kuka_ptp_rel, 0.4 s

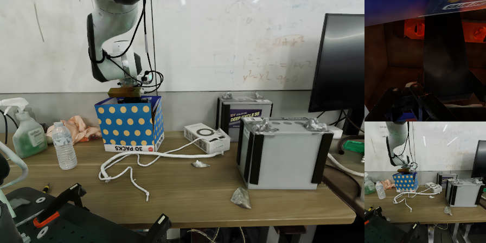R joints 10 56 22 -80 -32 139 25, 681 339 131, 15 3 -99, -34 94 -3, 64. Camera -3 -250 425, 84 42 -34, 44 -90 -1

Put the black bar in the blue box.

PTP_REL {A1 0.59, A2 1.82, A3 -0.09, A4 1.99, A5 0.26, A6 -1.45, A7 -0.26}
GRIP(23.6)
